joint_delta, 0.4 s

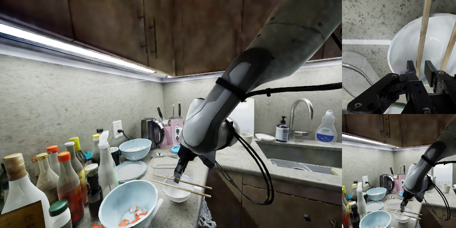R joints 1 21 11 -128 12 167 -30, 609 126 230, 28 16 -95, -49 87 0, 21. Camera 261 405 571, 79 -59 -15, -60 -80 -5

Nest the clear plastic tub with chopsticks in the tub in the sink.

R543509445662362286526500
